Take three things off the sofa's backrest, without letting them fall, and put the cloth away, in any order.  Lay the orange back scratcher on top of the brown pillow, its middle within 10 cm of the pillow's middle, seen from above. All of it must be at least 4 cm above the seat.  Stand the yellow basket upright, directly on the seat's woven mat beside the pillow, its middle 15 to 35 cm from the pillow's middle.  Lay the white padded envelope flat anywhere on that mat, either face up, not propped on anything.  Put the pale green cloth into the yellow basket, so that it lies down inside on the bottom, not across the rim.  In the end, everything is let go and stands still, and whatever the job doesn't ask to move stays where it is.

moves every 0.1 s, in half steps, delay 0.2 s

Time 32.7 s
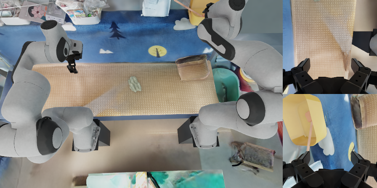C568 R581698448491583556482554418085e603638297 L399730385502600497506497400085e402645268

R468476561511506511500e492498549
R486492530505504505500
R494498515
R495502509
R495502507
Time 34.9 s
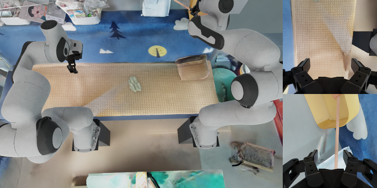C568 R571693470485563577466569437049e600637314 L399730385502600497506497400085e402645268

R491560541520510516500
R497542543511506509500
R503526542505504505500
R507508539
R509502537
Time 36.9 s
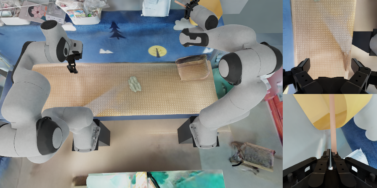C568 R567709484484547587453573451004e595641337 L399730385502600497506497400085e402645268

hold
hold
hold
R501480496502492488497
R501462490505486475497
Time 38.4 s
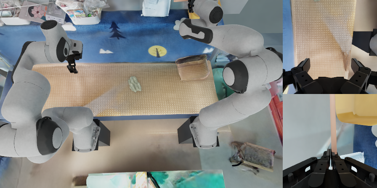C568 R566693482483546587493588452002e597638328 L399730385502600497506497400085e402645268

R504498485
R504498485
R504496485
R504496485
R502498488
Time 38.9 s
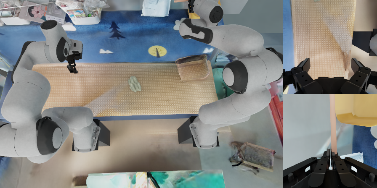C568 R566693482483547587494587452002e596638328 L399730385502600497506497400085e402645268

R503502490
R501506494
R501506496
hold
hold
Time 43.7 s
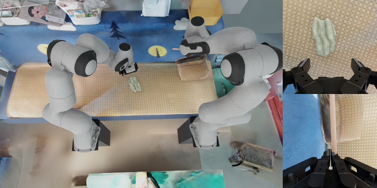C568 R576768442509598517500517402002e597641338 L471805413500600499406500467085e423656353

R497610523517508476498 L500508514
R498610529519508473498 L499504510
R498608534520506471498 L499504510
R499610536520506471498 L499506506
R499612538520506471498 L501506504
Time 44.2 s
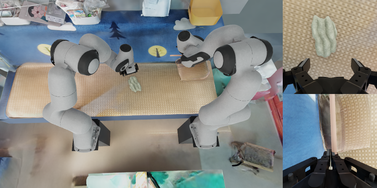C568 R576786443526593526499527404002e593648351 L471808414500600499405500468085e425659356

R503606538520508469498 L500506502
R506578533515506476498 L502506500
R506564531512502482498 L500504500
R508552531510500487498
R512536527509500489498
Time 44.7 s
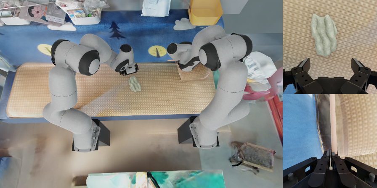C568 R575803445539586533500535406002e584658363 L471809414499600500405499469085e425659356

R513536523509500491498
R511536521507500493498
R508538517507500493498
R506532517505500493498
R506532517505498493498
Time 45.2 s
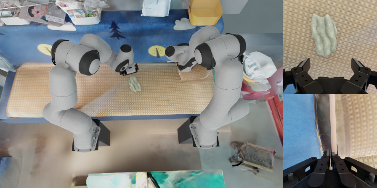C568 R576809446542584534500537407002e581663367 L471809414499600500405499469085e425660356

R506530517507498493498
R506526517507498495498
R506528515507498495498
R504528516505498495498
R504526516505498495498
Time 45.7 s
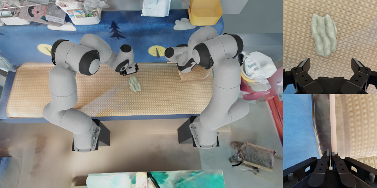C568 R576812446542584534500537407002e580665369 L471809414499600500405499469085e425660356

R504524516505498495498
R504524516505498495498
R504520516505498495498
R504518516506498497498
R504516514506498497498
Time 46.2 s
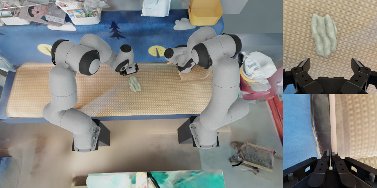C568 R576814446543584534500537407002e579667370 L471809414499600500405499469085e425660356

R504514514506498497498
R504514514506498497498
R504514514506498497498
R504514512506498497498
R501512508
R499510506
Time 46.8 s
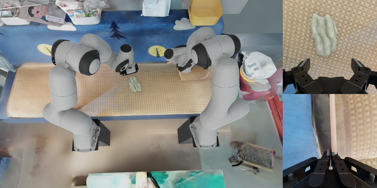C568 R576815447544583535501539408002e578667370 L471809414499600500405499469085e425660356

R498506502
R496502502
hold
hold
hold
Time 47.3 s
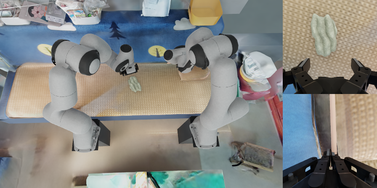C568 R577817448544582537502540408002e577669371 L471809414499600500405499469085e425660356

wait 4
R502496498
R502492498
R502492498
R502492498
R502492498
R504492498
R504492498
R504492498
R504492498
R503494496
R503496496
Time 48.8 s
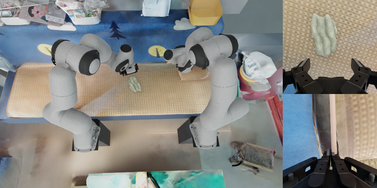C568 R576816449543582537502540408002e577669371 L471809415499600500405499469085e425660356

R503498494
R503498494
R503500494
R503498494
R501498496
hold
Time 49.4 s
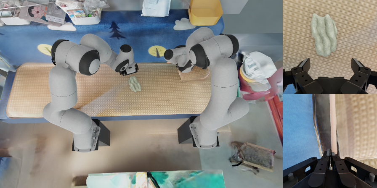C568 R576816449543582537501540408002e577669371 L471809414499600500405499469085e425660356

hold
hold
hold
hold
R502500500500502498524
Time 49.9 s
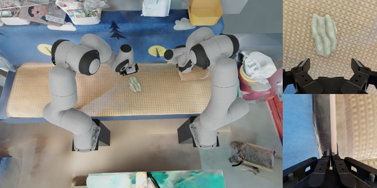C568 R576816448543582537502540408002e578668371 L471809414500600500405499469085e425660356

R502500500500502498524
R500500500500500500524
R498502500500500500512
hold
hold
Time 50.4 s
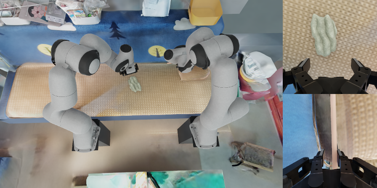C568 R577815448544582537502540408026e577668370 L471809414499600500405499469085e425659356

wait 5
R485478490
R471454480
R464420468497500504500
R463392460495498507500
R483366464488494518519
R506352471482492529519
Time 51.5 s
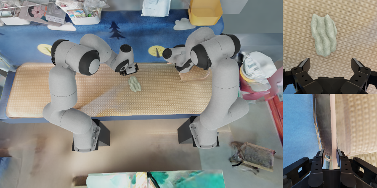C568 R572811446542583535501538408026e579664367 L471809414499600500405499469085e425659356

R527346476477490537518
R536348483475490544506
R533390488484492532500
R526390486486492530500
R518386484484492532500
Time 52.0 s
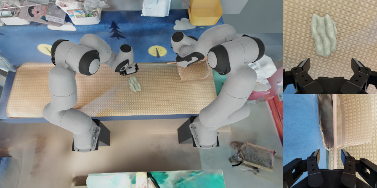C568 R572785444525594523499524403045e590649352 L471809414499600500405499469085e425659356

R520370485482490531500
R533350490483492526500
R542338495490494517500
R542334501494496513500
R543338505497498506500
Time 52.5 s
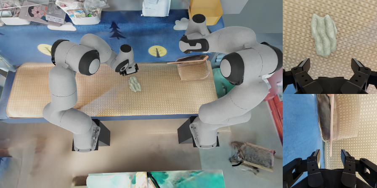C568 R576762441503599511500511401045e597641336 L471809414499600500405499469085e425659356

R545342508
R553350521
R561354534
R561374549
R560394559
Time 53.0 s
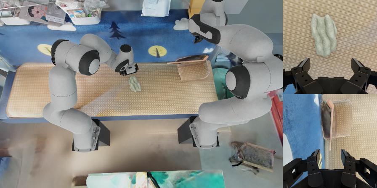C568 R583732441499600509502509400045e598637321 L471809414499600500405499469085e425659356

R561412581
R565422598
R561442609498502498500
R556462608
R547480597
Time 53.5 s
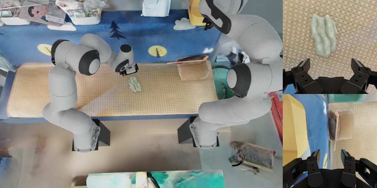C568 R593711449498599510502510401045e599637322 L471809414499600500405499469085e425659356

R543490581496502497500
R539492566497502494500
R535492550497502494500
R534490542499502494500
R533490538499502492500
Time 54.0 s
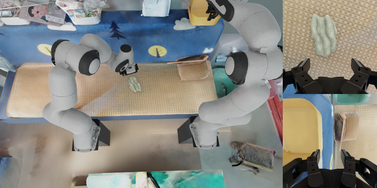C568 R597706461497600509503509400045e601640335 L471809414499600500405499469085e425659356

R535492538499502492500
R537494538499502492500
R537496538499504492500
R537498538499504492500
R537500534499504492500
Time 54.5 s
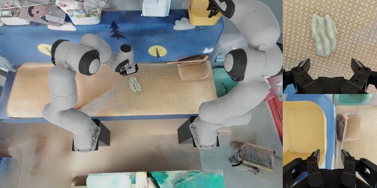C568 R598704464496600509503509400045e601641338 L471809414499600500405499469085e425659356

R534500528499502492500
R531502524499502492500
R529502520499502492500
R529502518499504492500
R529502518499504492500
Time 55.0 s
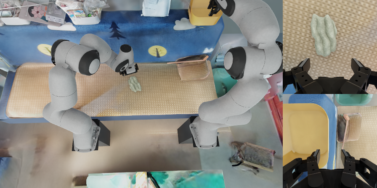C568 R599704467496600509503509400045e602642341 L471809414499600500405499469085e425659356

R524502517499504494500
R516504514
R507502507
hold
R496498499
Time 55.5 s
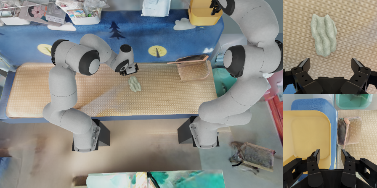C568 R603704469499600508503508400045e602643343 L471809414499600500405499469085e425659356

R496496497
R496498497
R495498495
R495500495
R495500495
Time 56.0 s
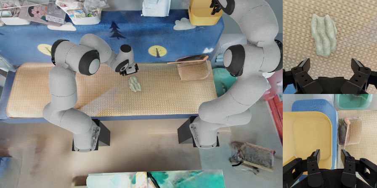C568 R603704470500600508502508400045e602644344 L471809414499600500405499469085e425659356

R497500494
R497500494
R499500494
R499500496
R501500496
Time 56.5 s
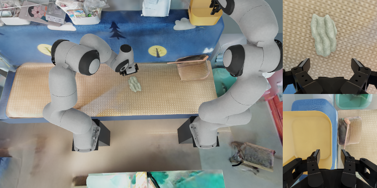C568 R603704470500600508502508400045e602644344 L471809414499600500405499469085e425659356

R499530496500500500490
R499560496500498500490
R500574498500498500490
R501580504
R501574506
R501566510
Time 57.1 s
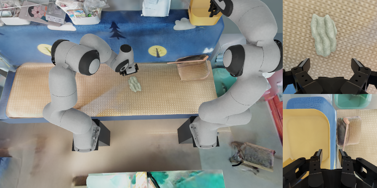C568 R603711468500600507502507400035e602644344 L471809414499600500405499469085e425659356

R502564514
R502552516
R502542518
R502528518504500499465
R502516518504500499465
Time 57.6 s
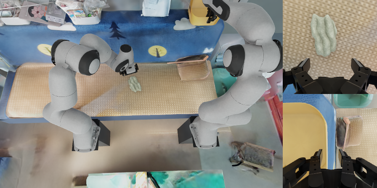C568 R603722468500600506502506400035e602644344 L471809414499600500405499469085e425659356

R502510518504500499466
R502510518504500499481
R502510516
R502510516
R502510516
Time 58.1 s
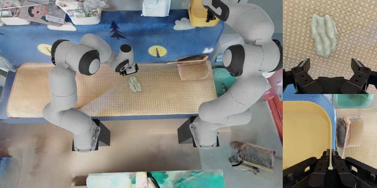C568 R603723468500600507502507400004e602644344 L471809414499600500405499469085e425659356

R502508514
R501508510
R501508508
R501506506
R501482492
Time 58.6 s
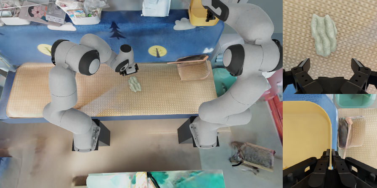C568 R603724469500600508502508400004e602644345 L471809414499600500405499469085e425659356

R501458480
R502442471
R501428464
R501432464
R502440467
R500452472
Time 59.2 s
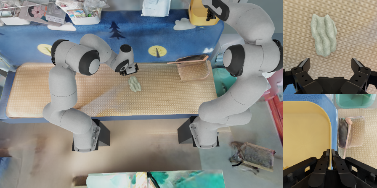C568 R603721469500600509502509400004e602644344 L471809414499600500405499469085e425659356

R501464476
R500472482
R498480488
R497490494
hold
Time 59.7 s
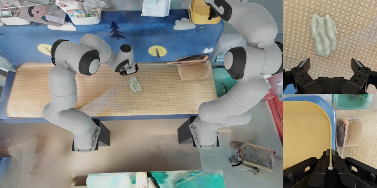C568 R603715465501600508502508400004e602642340 L471809414499600500405499469085e425659356

R496504501
R498506502
R498506502
R498506502
R498506502
R498506502
R498506502
R498504502
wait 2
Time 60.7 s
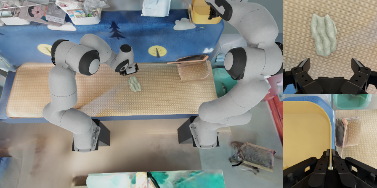C568 R603714465501600508502508400004e602642339 L471809414499600500405499469085e425660356

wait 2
R492498473 L505528509500502500500
R485498444 L509554521498504500500
R482498424 L512574527498506500500
R477494402 L513596535500508500500
R476492390 L513610539500510500500
R477492386 L514614543502510500500
